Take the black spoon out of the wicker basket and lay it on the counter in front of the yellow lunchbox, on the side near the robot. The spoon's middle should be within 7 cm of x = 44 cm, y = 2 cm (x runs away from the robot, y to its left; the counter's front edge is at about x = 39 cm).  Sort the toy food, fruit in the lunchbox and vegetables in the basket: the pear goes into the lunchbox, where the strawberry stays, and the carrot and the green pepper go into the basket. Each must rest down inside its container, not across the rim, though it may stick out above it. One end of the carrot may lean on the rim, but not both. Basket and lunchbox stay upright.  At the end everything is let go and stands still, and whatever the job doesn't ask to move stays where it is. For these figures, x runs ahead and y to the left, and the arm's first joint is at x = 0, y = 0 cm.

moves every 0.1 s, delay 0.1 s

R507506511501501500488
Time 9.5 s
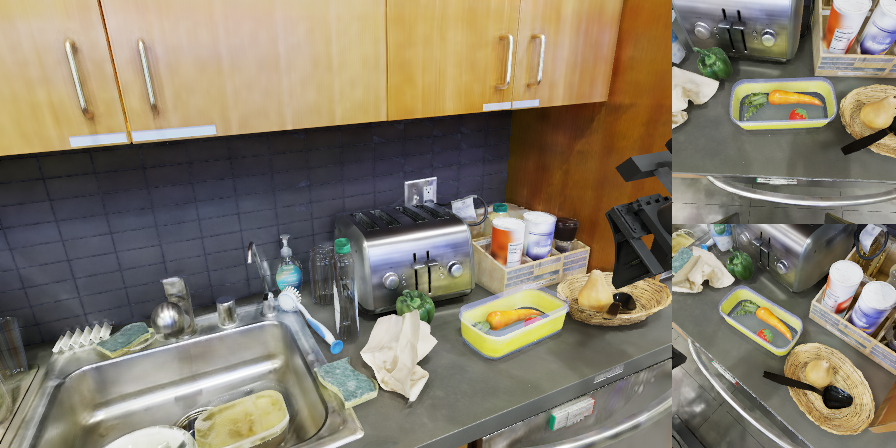C519 R606574384471573562592502540073

R513511521503502501488
R519518531504503501500
R521528535503502501505
R520538535501501500500
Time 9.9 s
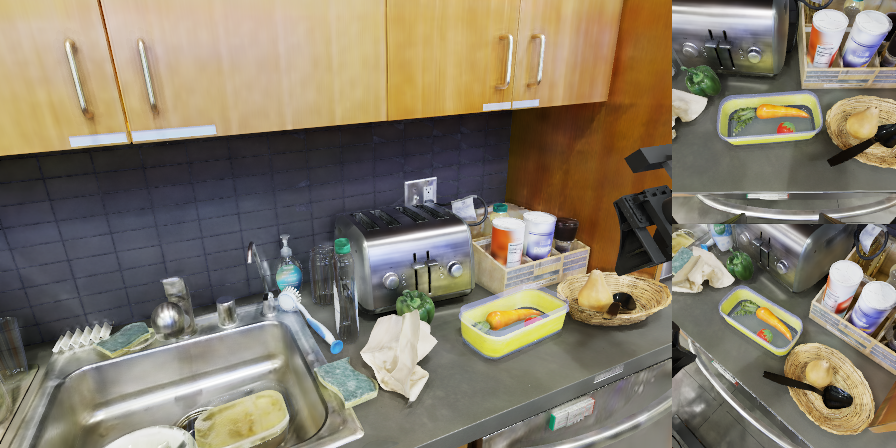C519 R611572391473568568594502535063

R513537525
R512534525500498499500
R513532528501498500500
R518535533502500501500
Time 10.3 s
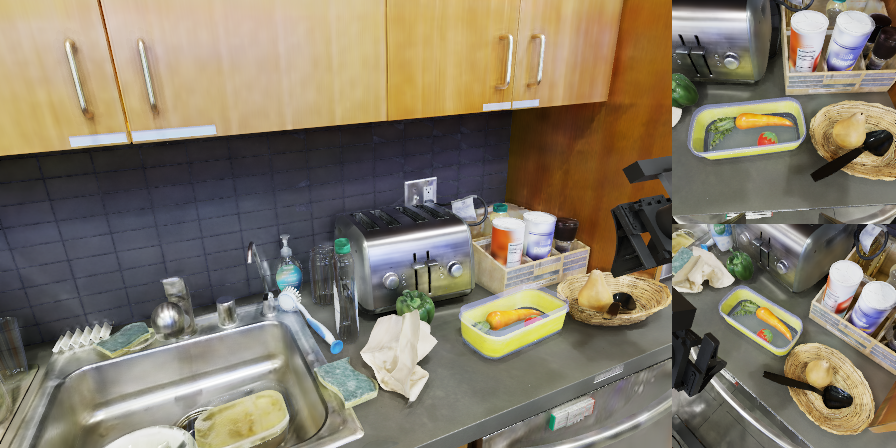C519 R617578400474565571595502532063

R515535525
R514536524500499500500
R514534526501499500500
R519537531502500500500
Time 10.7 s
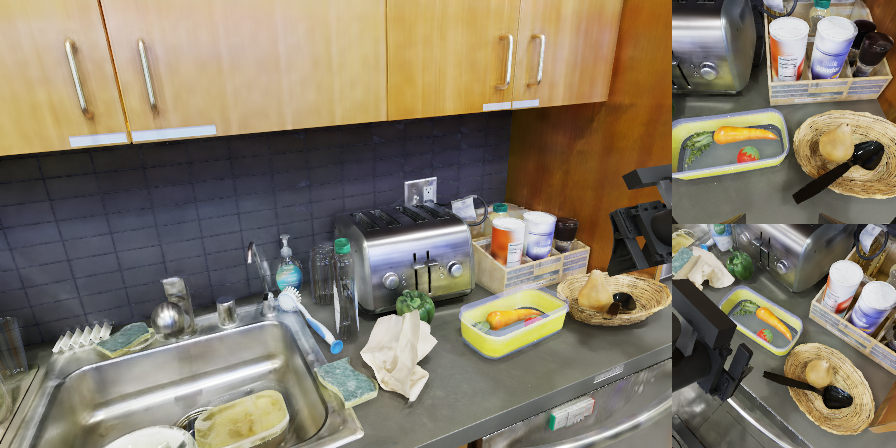C519 R623583411476561576596501529063

R516536523
R516537523500500500500
R515536524501499501500
R519539530501500501500
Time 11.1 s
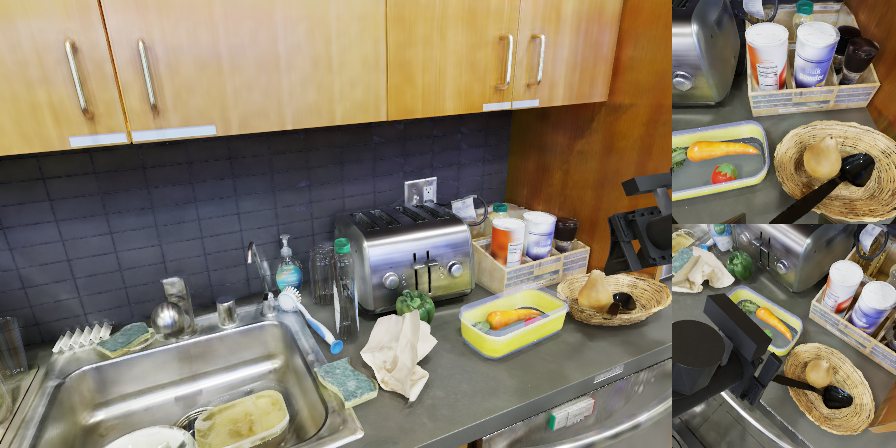C519 R628588419478558579596501527063

R517536523
R515533523500500501500
R513524525503500501500
R514519528504500501500
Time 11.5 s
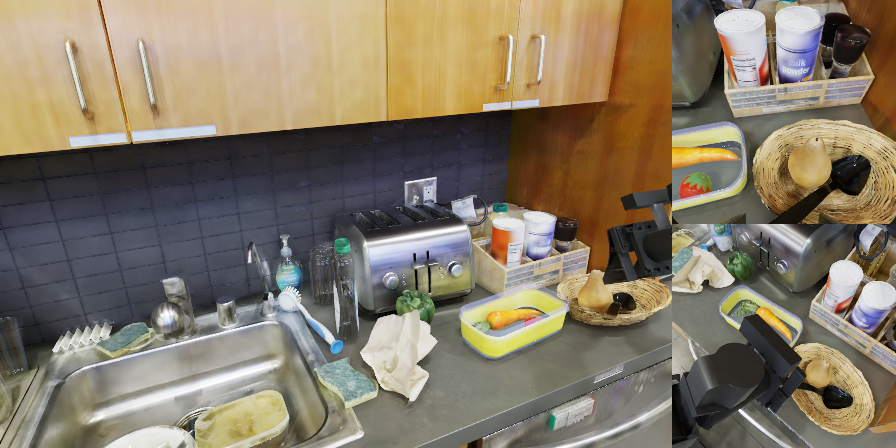C519 R634597426479557579597502524063

R514518526504500501500
R511515521
R508514517502499500500
R506515514
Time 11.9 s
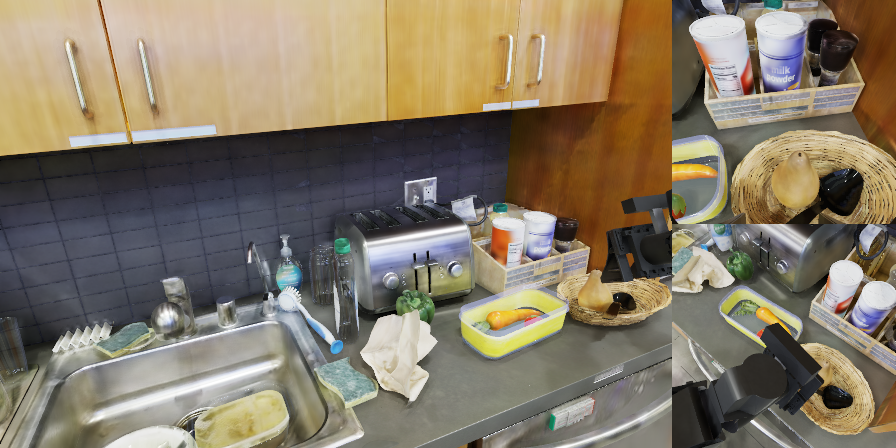C519 R638600433480553582598502522063

R506516511500499500500
R506518509
R507518508499500500500
R507518508
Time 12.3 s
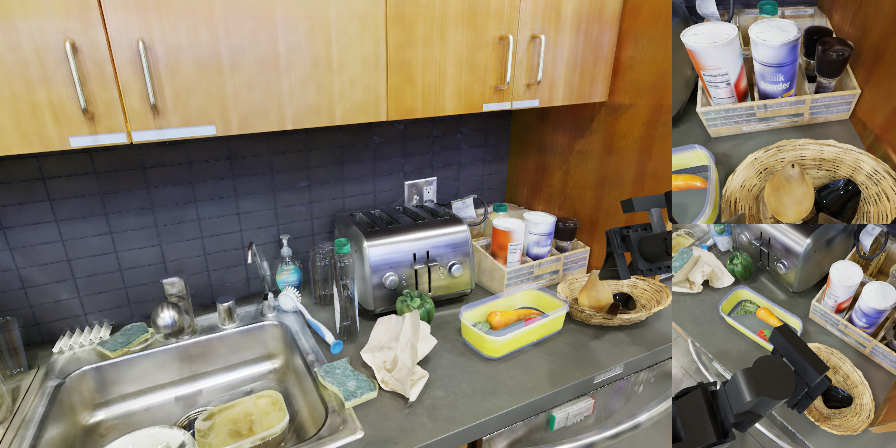C519 R639601437481551584598502522063

R506518508
R505517506
R504516504
R502516501
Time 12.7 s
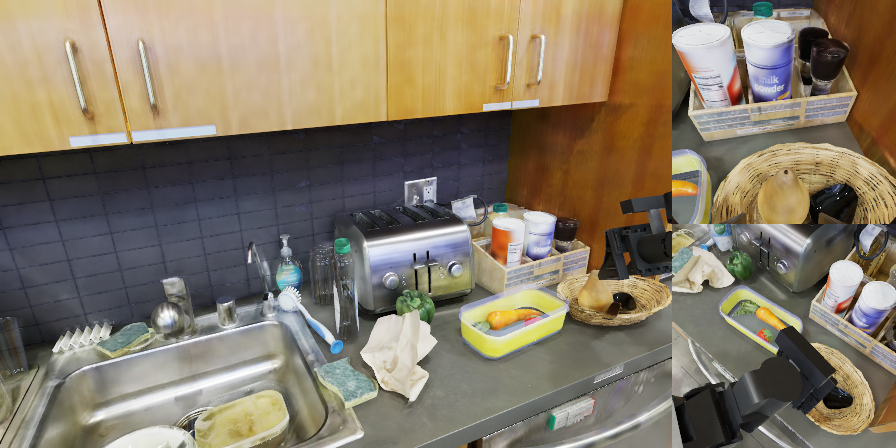C519 R640601439481550584598501521063

R502516501
R502517500
R502517500497499501500
R502515499
R501510499
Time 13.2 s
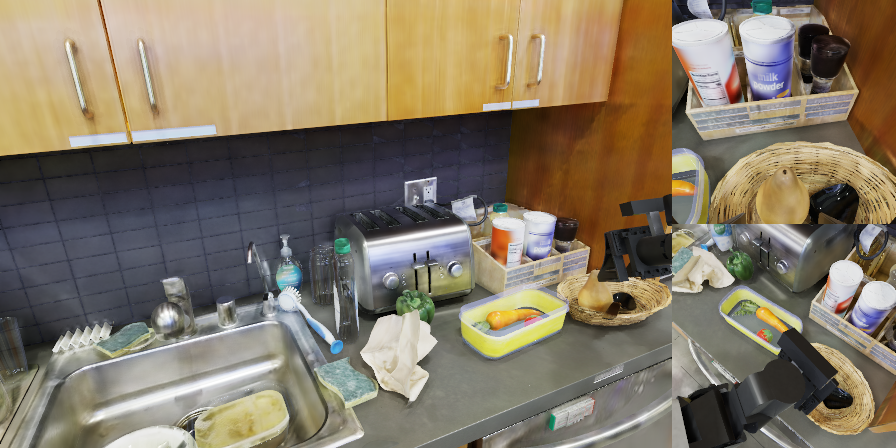C519 R641604439481551584598502521063

R500504499
hold
hold
hold
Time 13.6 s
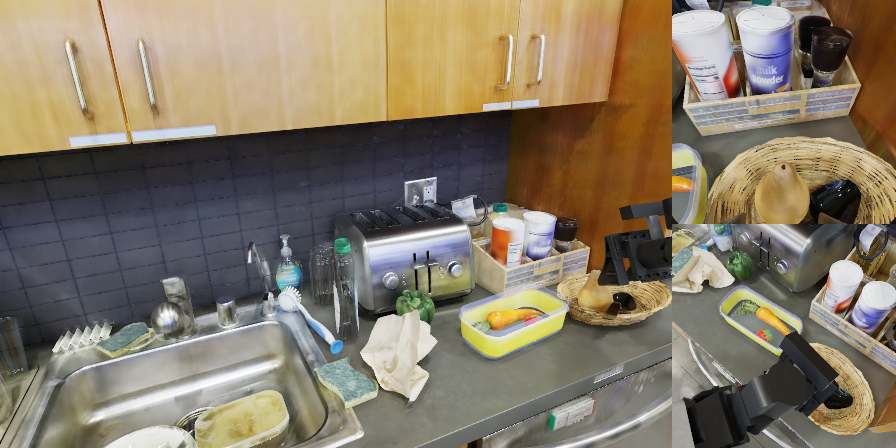C519 R641605440480552583598503522063

hold
R498505507
R497508515
R495513527
R493514534
R494510532
R492507526
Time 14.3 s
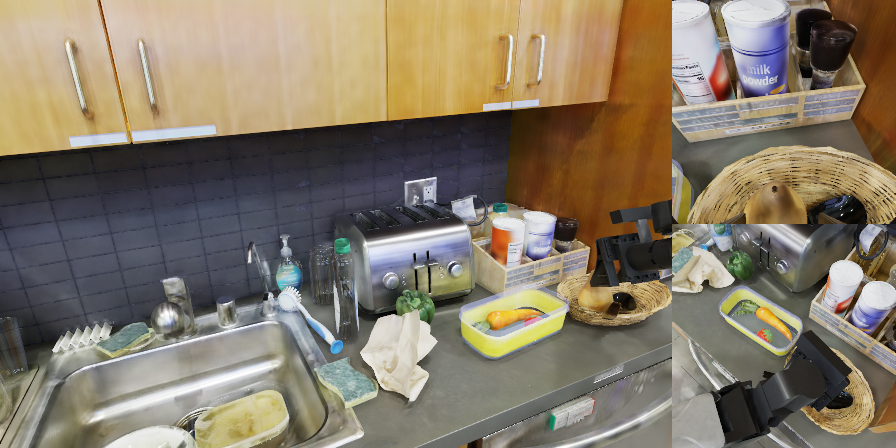C519 R641610447480552583598503522063

R492502515
R494500508
R495499503
R496500502
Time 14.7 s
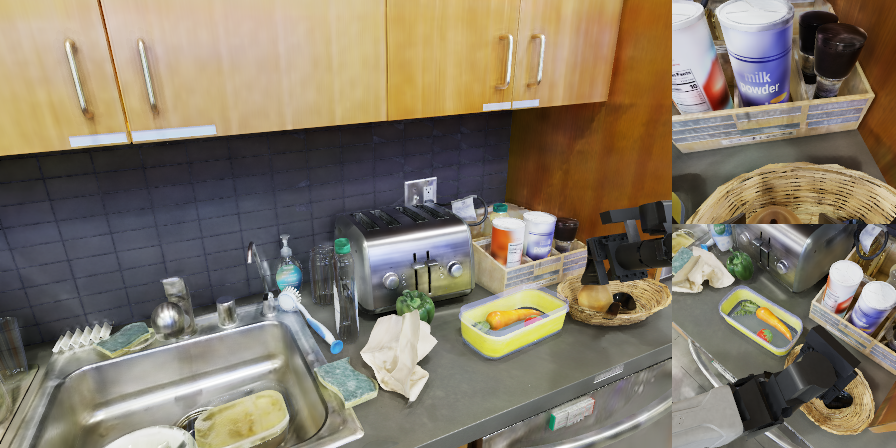C519 R640612452479551583597502523063

R496500502499502500495
R496500502499502500495
R497501501499502500490
R499502499499502500490
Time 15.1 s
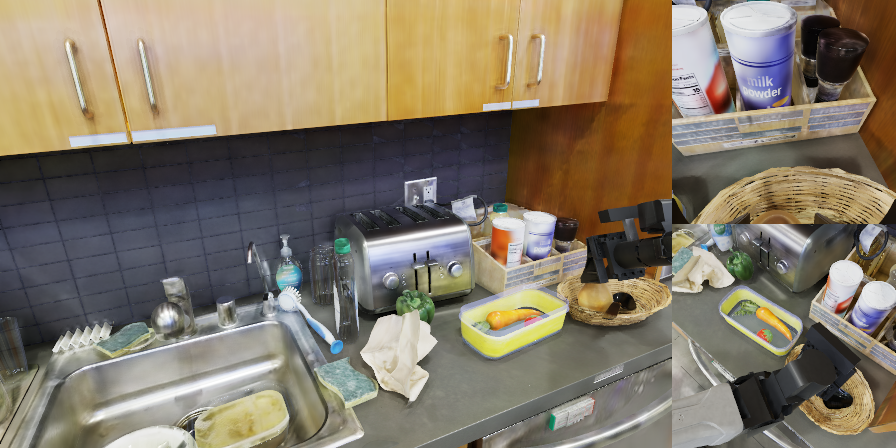C519 R639611453479551584597502523055

R501504498498502500490
R502504498498502500490
R502504498498501501490
R501503498499500501490
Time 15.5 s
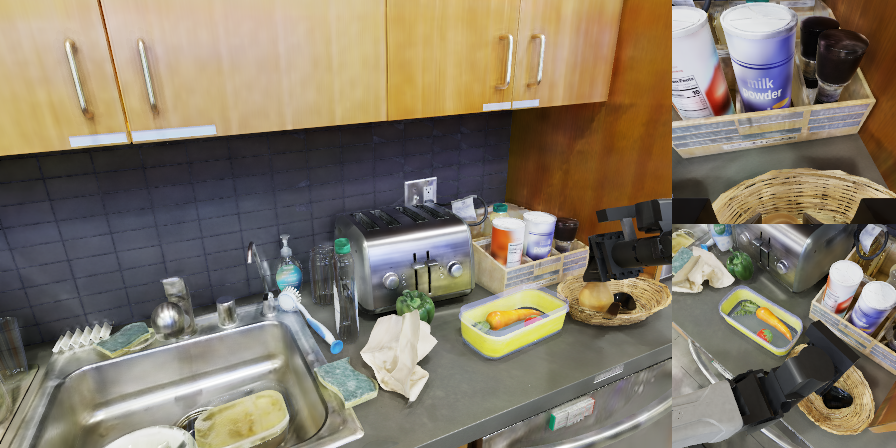C519 R639611453480551584598502522034

R500503498499500500490
R500503498499500500495
R500503498499500500490
R500503498499500500495
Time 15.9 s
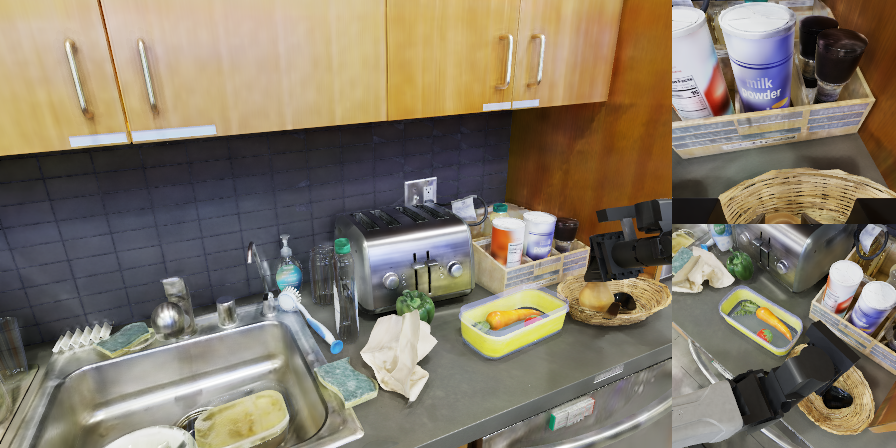C519 R639611453480551584598502522030

R500503498499500500495
R500493498499500500495
R500483498499500500505
R500465498
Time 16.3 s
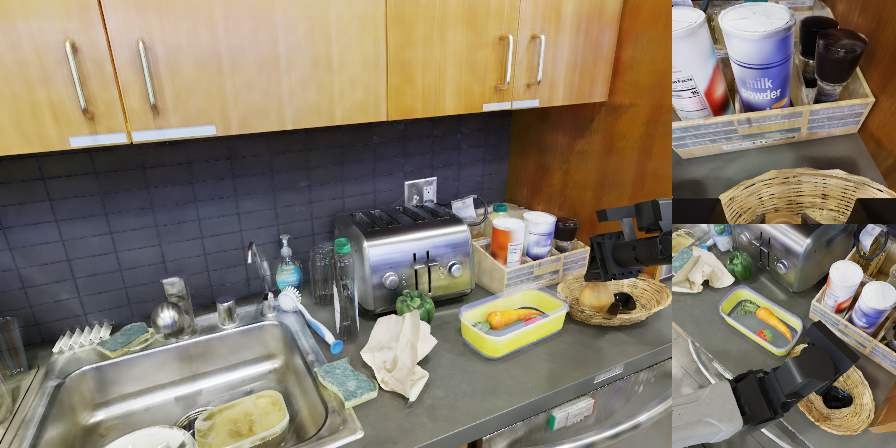C519 R639611453480551584598502522029

R500447499
R500431500
R500418500504500500500
R500428498505500500500
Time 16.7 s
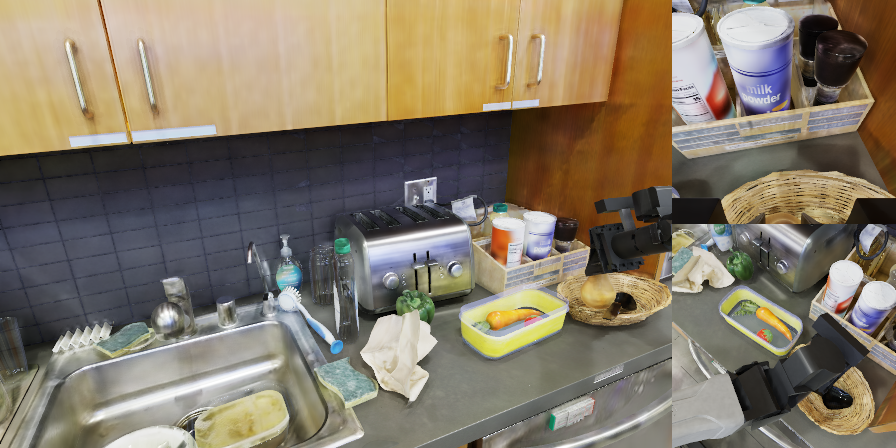C519 R639603454480556580598504521029

R500436496506500500500
R500447494504500500500
R500460494
R500465495503500500500
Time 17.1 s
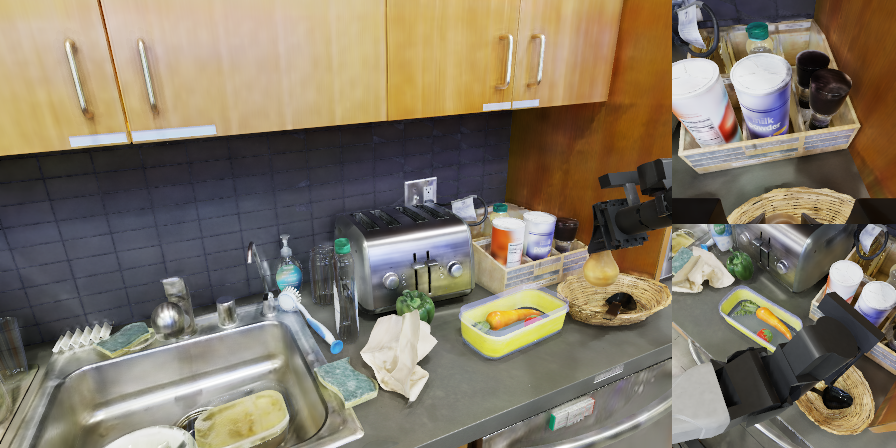C519 R639593454480555581598503522029

R500468496505500500500
R500469497505500500500
R500468498506500499500
R500467498506500499500
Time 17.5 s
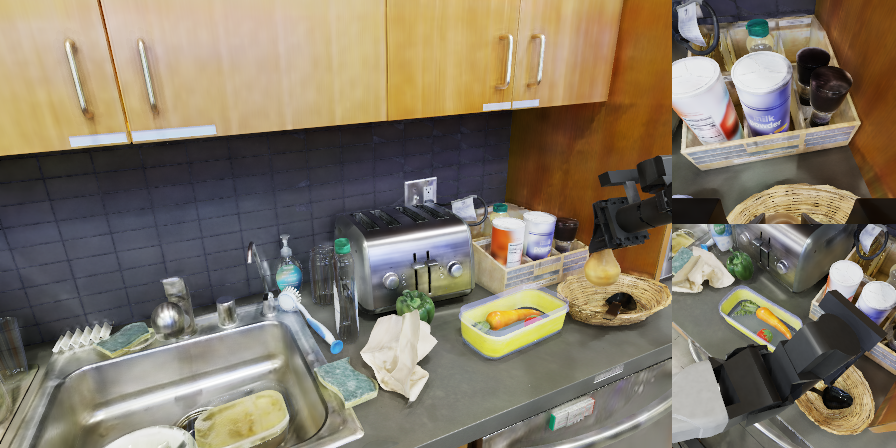C519 R639593453480556580598504521029

R500468499507500499500
R500472501507500500500
R500482502505500500500
R500495503
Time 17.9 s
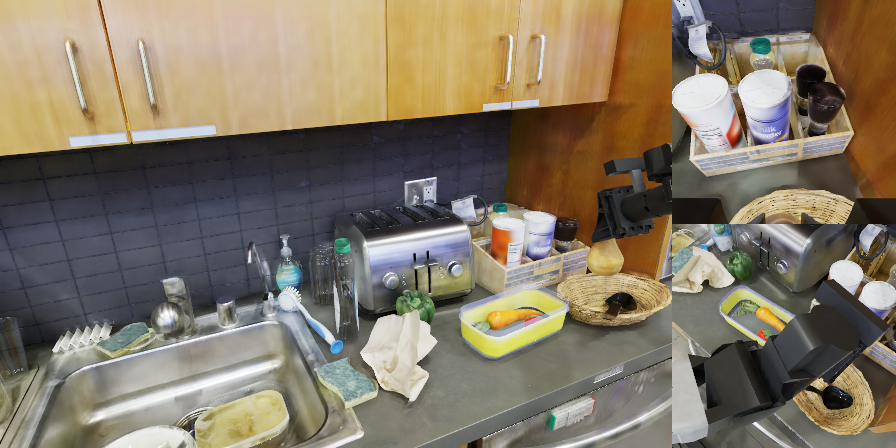C519 R639585452480553583598503522029

R500504503
R500507503
R500506503
R500506503
R501506503
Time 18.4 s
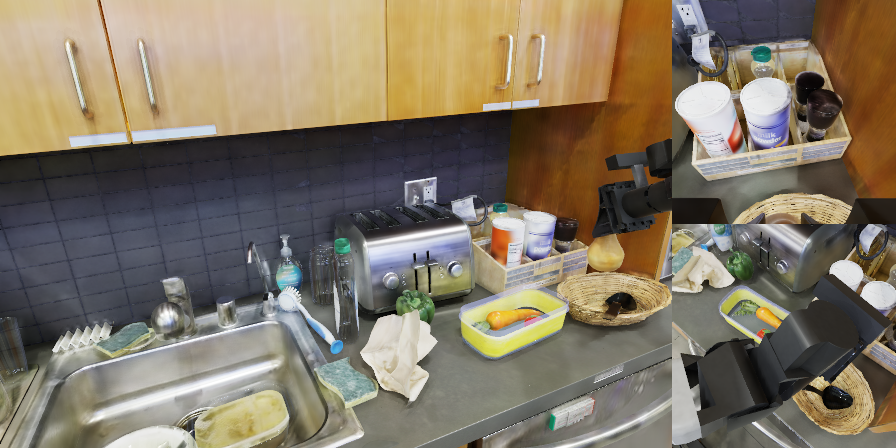C519 R639583453480551584598502522029

R500506502
R500507502
R500508501
R500509500
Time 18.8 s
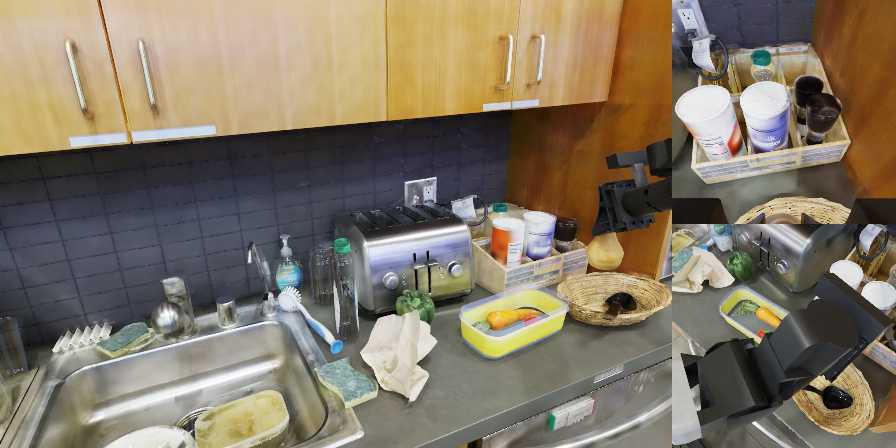C519 R639582453480550584598502522029

R500509500
R500509500
R500508499
R500506499
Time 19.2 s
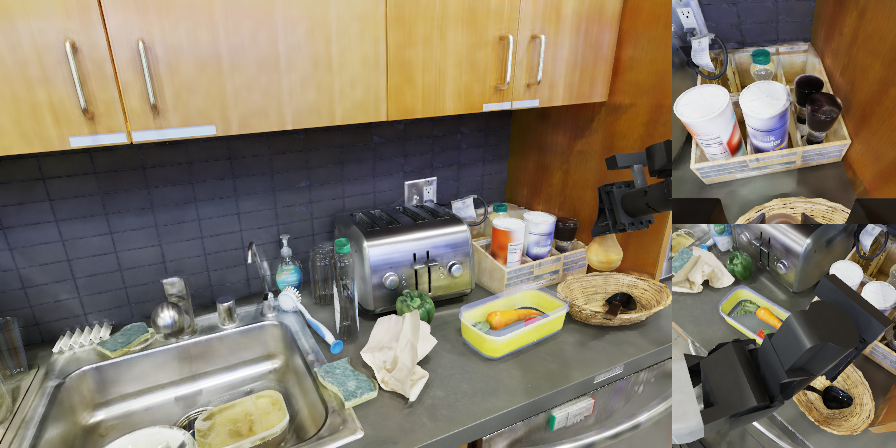C519 R639584453480551584598502522029

R500502499
R500501498
R500501498
R487501494499496500500
R474501489499493500500
R462500484499490500500
R452496481500487499500
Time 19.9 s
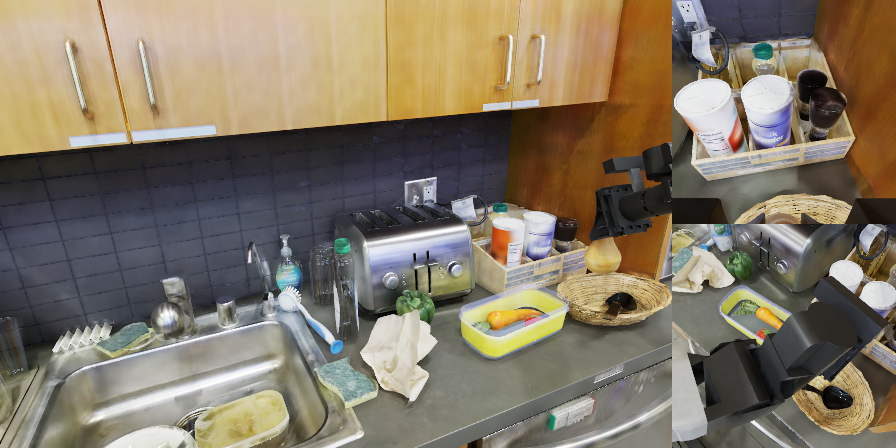C519 R637587453479553582597503523029

R448486480502485499500
R463476485505488500500
R466469484507488500500
R465468482507488500500
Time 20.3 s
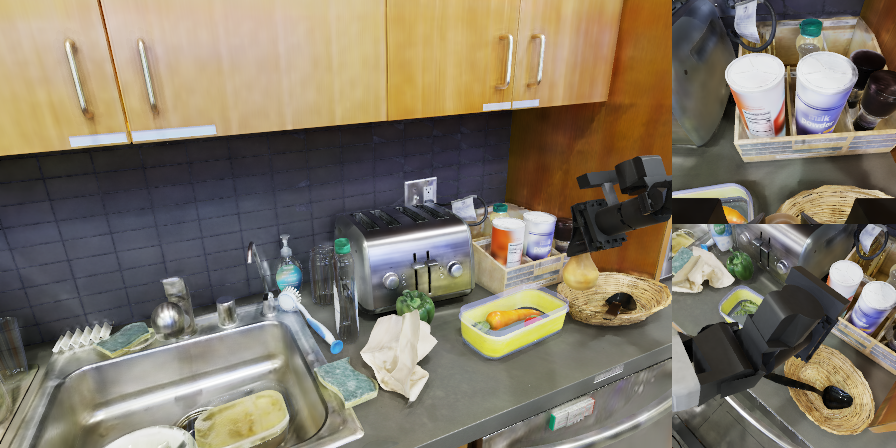C519 R622592448470556577594505533029

R458470480507486499500
R464472484507487499500
R460474483507486499500
R460475482506486500500
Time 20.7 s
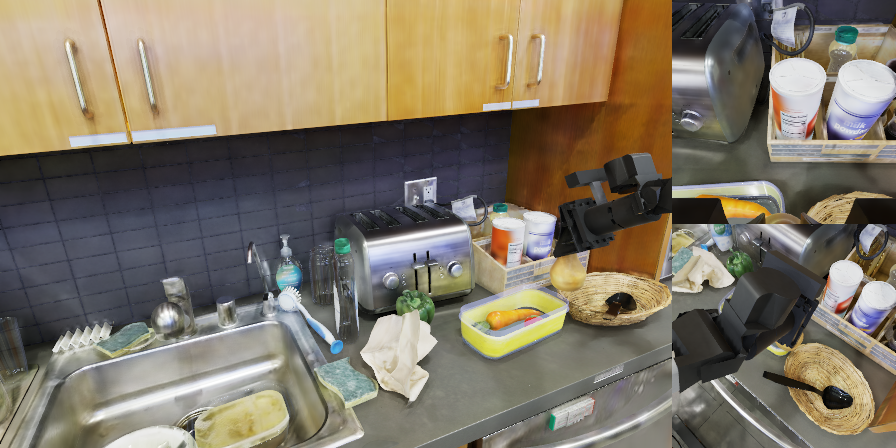C519 R612590444463556574591505542029

R458475480506485500500
R465474483506487500500
R463474481506486500500
R462474480506486500500
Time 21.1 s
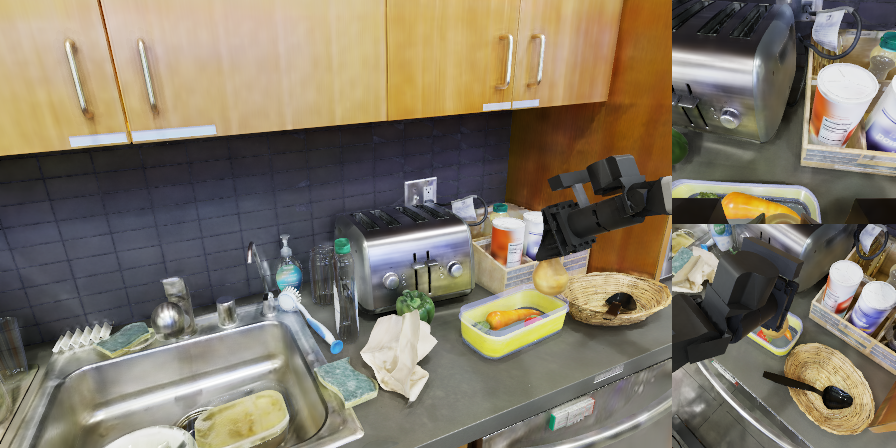C519 R600589440454555570585505552029

R458475478506485500500
R465476480505487500500
R464478479505487500500
R464480479505487500500
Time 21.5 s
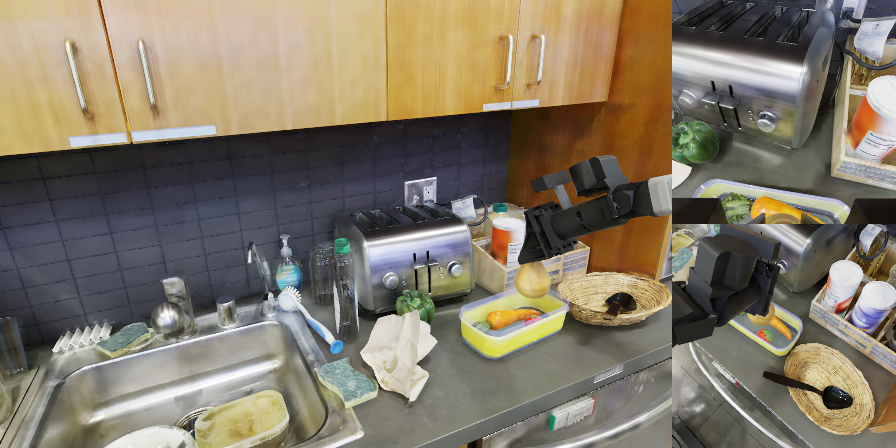C519 R589589436448555565580505560029

R460481477505486500500
R467481480505487500500
R475495484505489501500
R484510488505492501500
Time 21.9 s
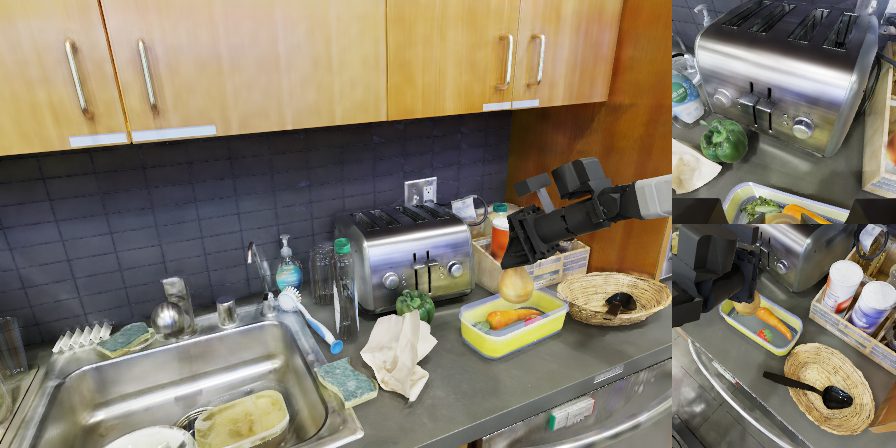C519 R578589431441554560574505567029

R487523490504493500500
R491527493504494500500
R490523499506494501500
R491523501506495501500
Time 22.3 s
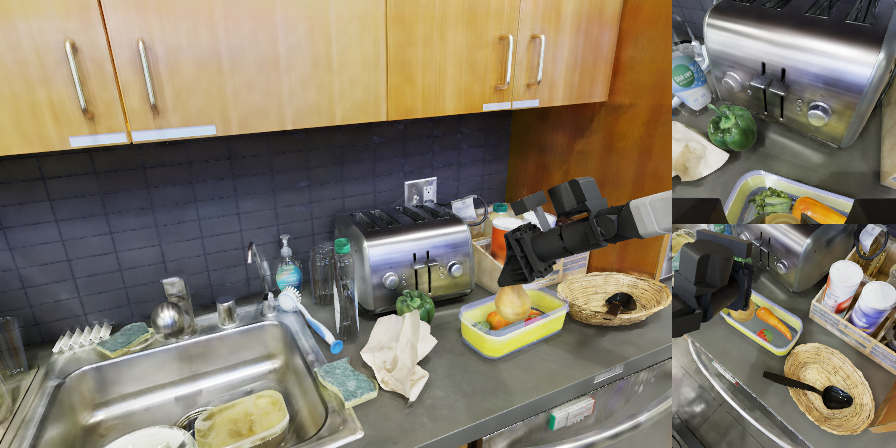C519 R577597428440555558572506569029

R492524500505495500500
R493519499504495500500
R493513500504495500500
R493508500504495500500
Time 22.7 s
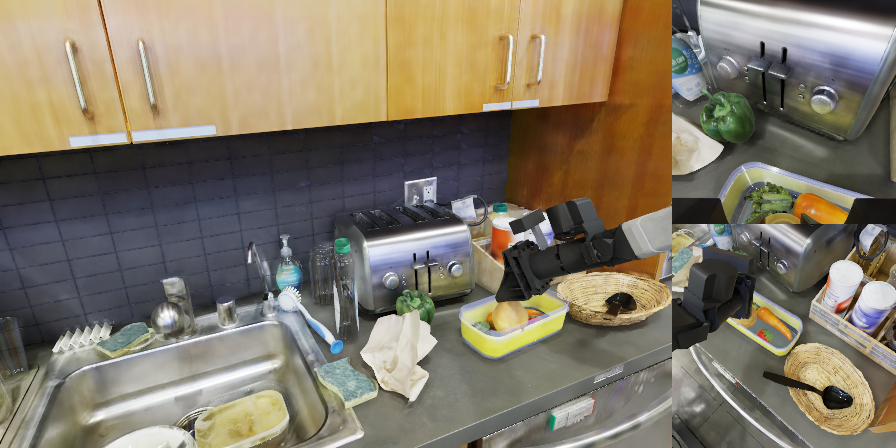C519 R577606428439554558572505570029

R493508499504496500500
R494509497503496500500
R494511496502496500500
R494512496502496499500
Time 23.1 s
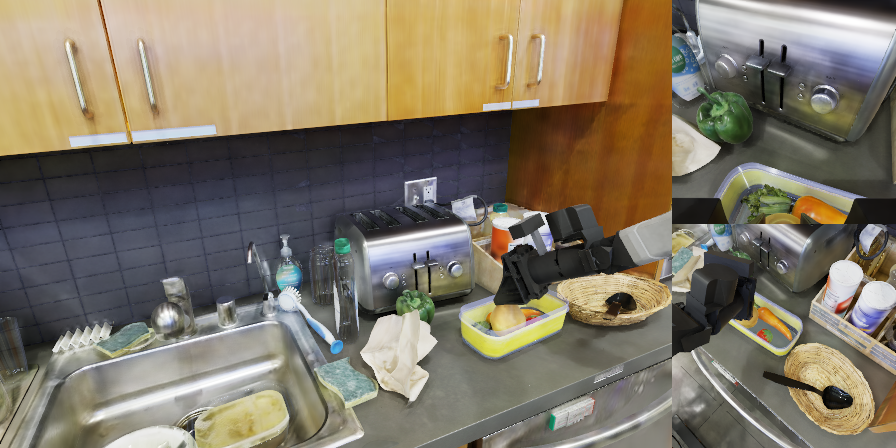C519 R576608429439552560571504570029

R494511496502496499500
R495508496502496499500
R495504497502496499500
R495502497502496499500
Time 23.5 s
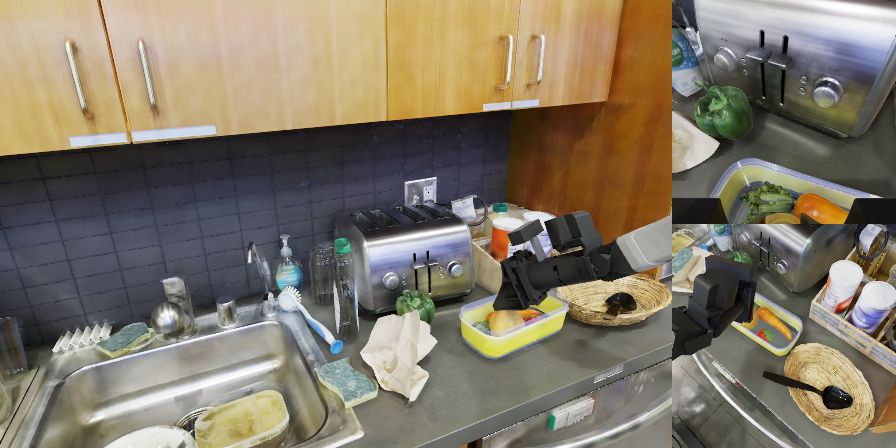C519 R576611429439552559571504570029

R495502497502496499500
R496502497502496499500
R496503496501496499500
R496503496501496499500
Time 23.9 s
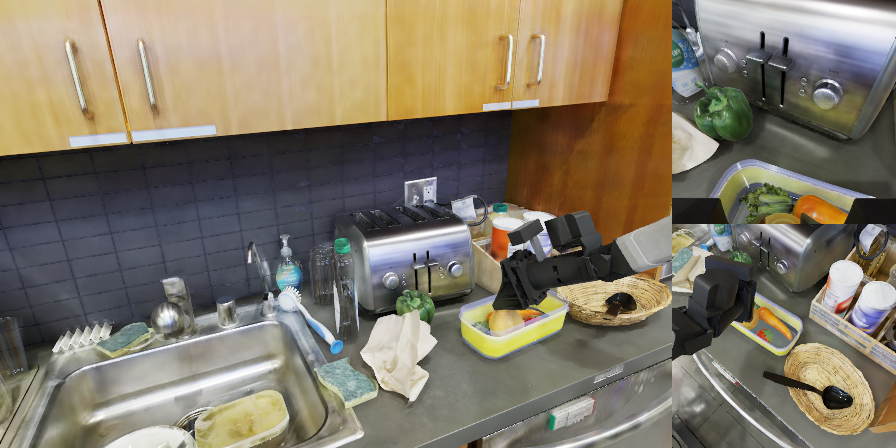C519 R576610429438551560571503571029

R497503496500497500500
R498502497
R499501498
R500502499
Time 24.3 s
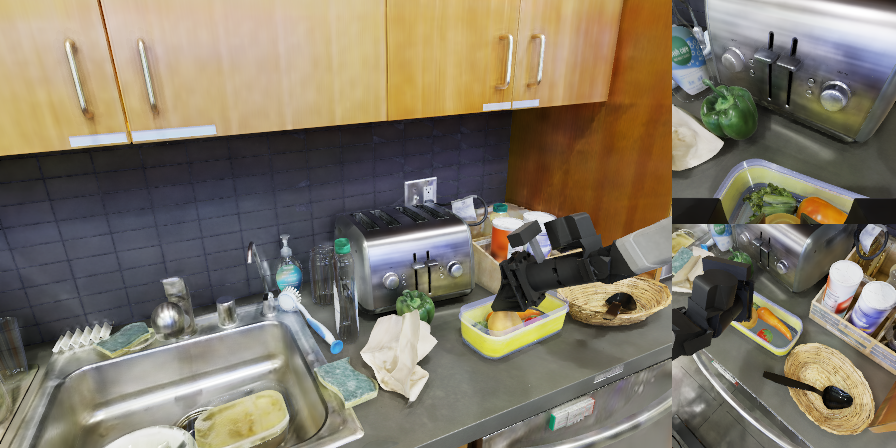C519 R575611428437551558569502573029

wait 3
R501502499
hold
hold
R501501499499500500527
R501501499499500500527
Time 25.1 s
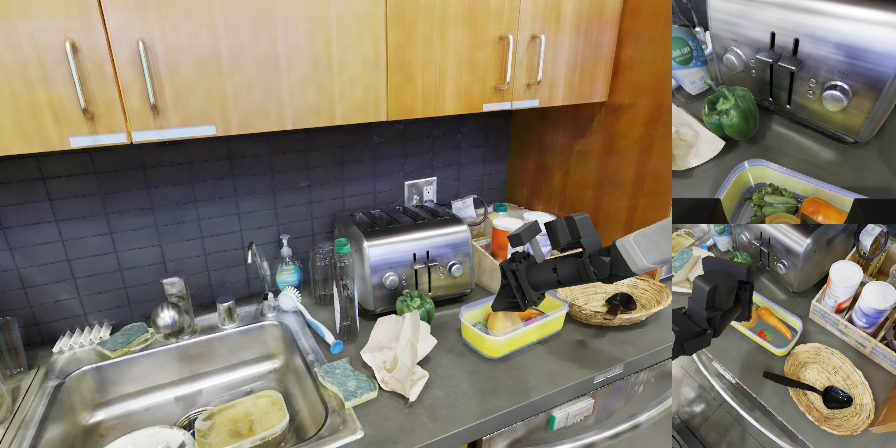C519 R575611428436551558568502573033

R501501499499500499518
hold
hold
hold
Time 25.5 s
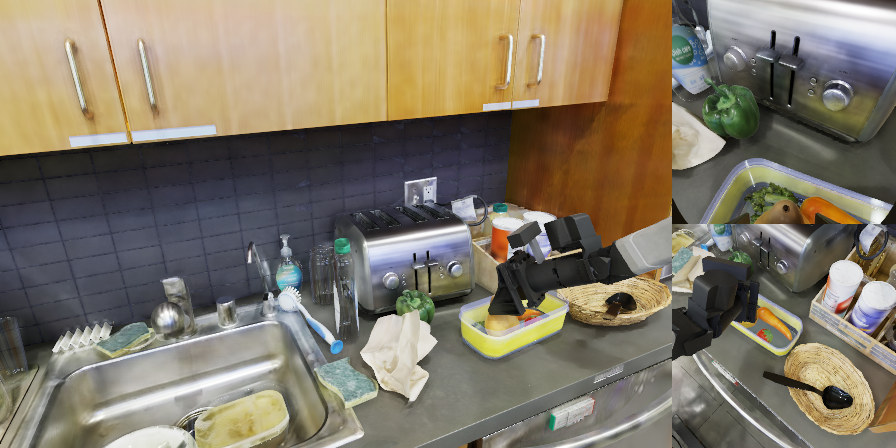C519 R575611428436551558568503573056

R503487497
R506474495
R513460492500497497500
R518443492502494495500
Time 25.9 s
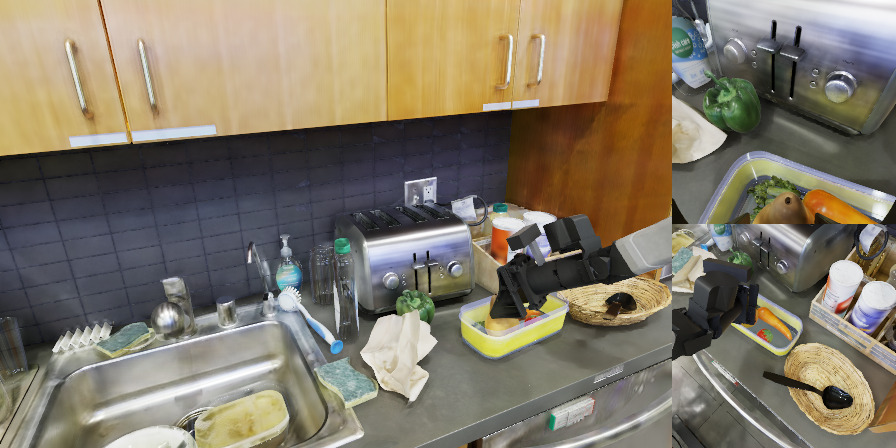C519 R576613425437556554568505573056

R522439495505488492495
R528443501506484489495
R531458499505481486490
R532474493501479484491
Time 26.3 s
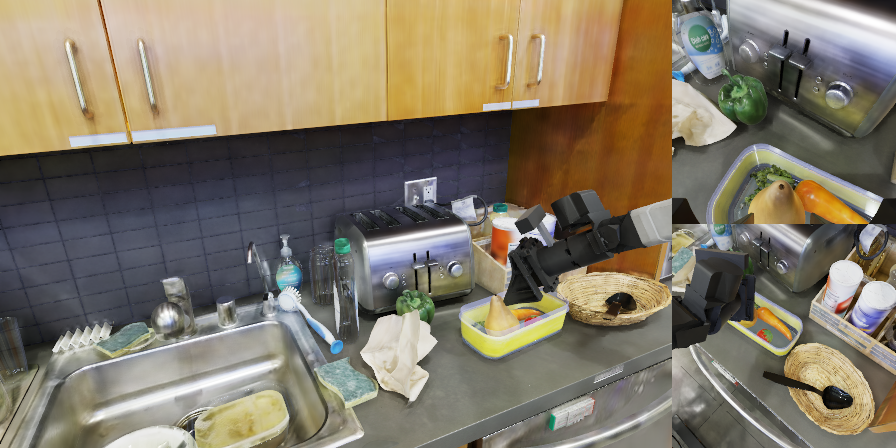C519 R581603425436560549560499580048

R531484487499477482492
R530489487498477482500
R530496488497477481500
R532503486496477481500
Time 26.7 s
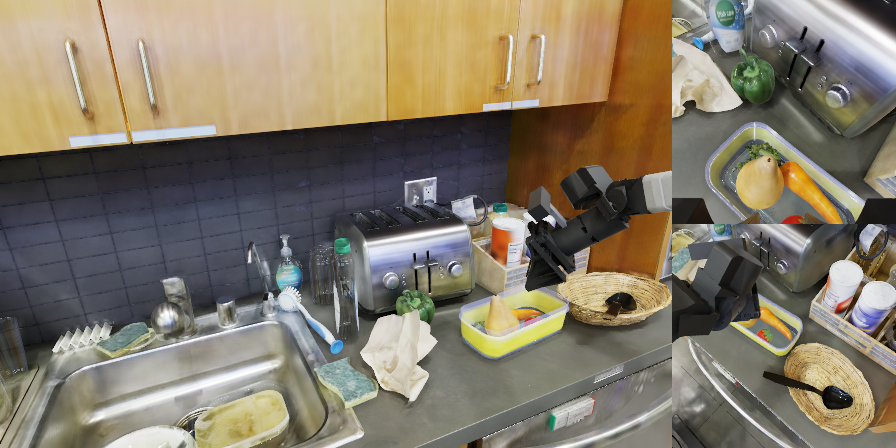C519 R590596425438569537542489590039

R533504485495477480500
R534502485496477481500
R534498488497477481500
R536498490498478480500
